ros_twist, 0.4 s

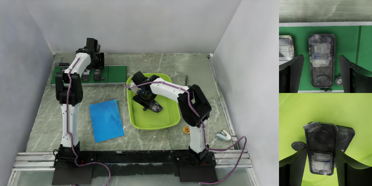R 308 -75 39, 21 8 -97, 82 -55 14, 47. L 558 249 59, 53 1 -85, 2 -100 0, 61. Camera -184 8 942, 53 -3 -85, -2 -100 2

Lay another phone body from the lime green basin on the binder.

right_twist: {linear: {x: -0.028, y: 0.068, z: 0.181}, angular: {x: -0.12, y: -0.24, z: 1.32}}
right_gripper: {position: 0.031}
left_twist: {linear: {x: -0.164, y: 0.053, z: 0.089}, angular: {x: 0.00, y: -0.10, z: -0.07}}
left_gripper: {position: 0.068}
